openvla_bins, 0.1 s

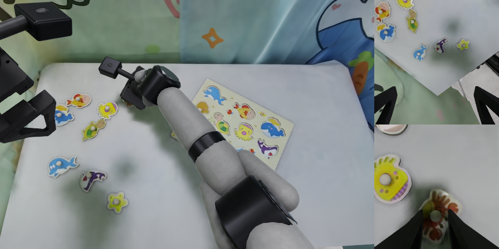R -168 -83 660, -55 15 82, 33 -87 38, 28. L -220 -22 310, -3 39 92, 75 62 -23, 89. Camera 607, 6 -38 -93

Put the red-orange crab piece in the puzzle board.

129 128 128 129 128 128 0 128 128 128 128 128 128 253
